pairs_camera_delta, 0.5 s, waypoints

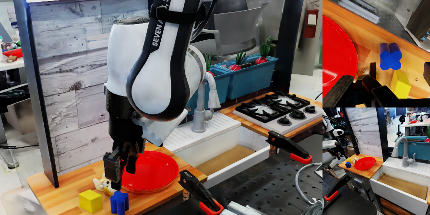R -81 154 732, -10 89 45, -39 38 -84, 60. Camera 543, 0 -91 -41

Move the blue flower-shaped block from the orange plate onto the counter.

position x=-2 y=+2 z=+2 rotation rx=+0.2 ry=-0.3 rz=+0.1 grip=-1
